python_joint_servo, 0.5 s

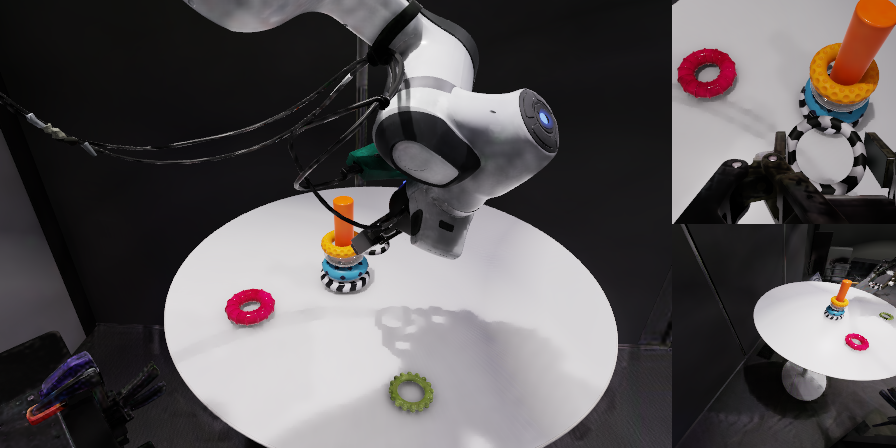R joints -14 36 -13 -95 51 104 42, 621 -104 179, 7 69 -72, 100 -4 5, 60. Camera 175 -494 537, 60 64 -48, 72 -69 -2
arm.servo_j([-0.239, 0.637, -0.222, -1.664, 0.890, 1.814, 0.726])
arm.gripper.move(0.060)

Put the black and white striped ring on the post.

arm.servo_j([-0.101, 0.575, -0.177, -1.602, 0.881, 1.840, 0.977])
arm.gripper.move(0.038)
